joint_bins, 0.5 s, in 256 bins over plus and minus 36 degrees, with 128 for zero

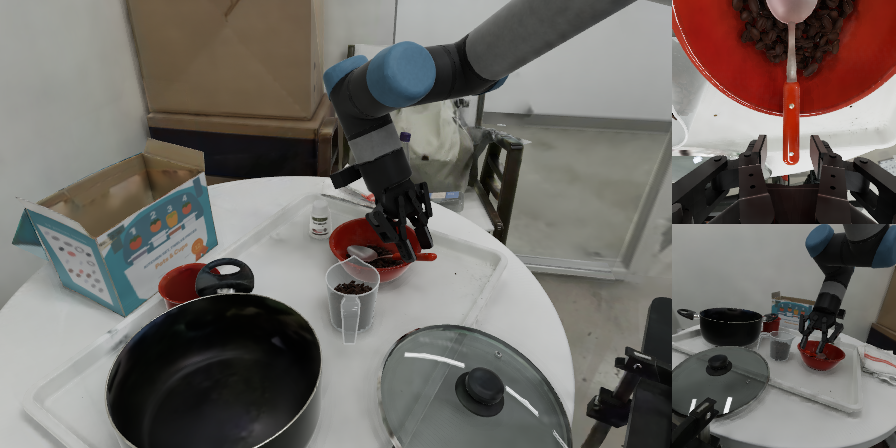R joints -209 -48 85 -97 -101 -17, 533 -190 94, -52 7 -85, -14 -99 0, 40. Camera 288 400 544, 47 -69 -55, -83 -56 0

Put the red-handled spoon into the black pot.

128 128 128 127 128 128 0
